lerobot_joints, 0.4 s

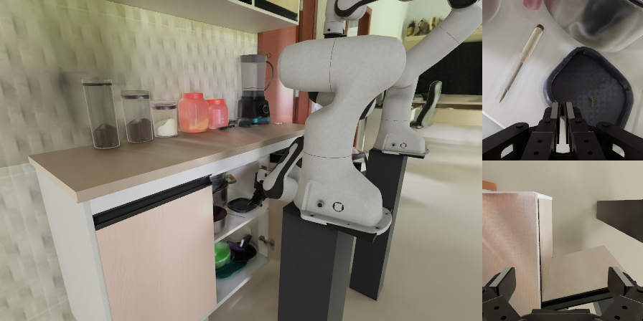R joints 0 -43 0 -144 1 102 44, 329 -377 684, 2 1 -100, -100 0 -2, 85. L joints -79 90 21 -105 -50 210 -118, 454 89 65, 69 5 -72, 48 -78 40, 5. Camera -226 955 603, 63 -73 -29, -76 -65 0
{"right_j1.pos": -0.3, "right_j2.pos": -43.2, "right_j3.pos": 0.3, "right_j4.pos": -144.2, "right_j5.pos": 0.8, "right_j6.pos": 102.0, "right_j7.pos": 44.5, "right_grip.pos": 100, "left_j1.pos": -78.6, "left_j2.pos": 89.9, "left_j3.pos": 21.0, "left_j4.pos": -105.3, "left_j5.pos": -49.8, "left_j6.pos": 210.0, "left_j7.pos": -118.0, "left_grip.pos": 6}

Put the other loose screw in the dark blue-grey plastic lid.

{"right_j1.pos": -0.3, "right_j2.pos": -43.2, "right_j3.pos": 0.3, "right_j4.pos": -144.2, "right_j5.pos": 0.8, "right_j6.pos": 102.0, "right_j7.pos": 44.5, "right_grip.pos": 100, "left_j1.pos": -80.1, "left_j2.pos": 92.4, "left_j3.pos": 23.3, "left_j4.pos": -103.5, "left_j5.pos": -49.9, "left_j6.pos": 209.0, "left_j7.pos": -120.4, "left_grip.pos": 0}
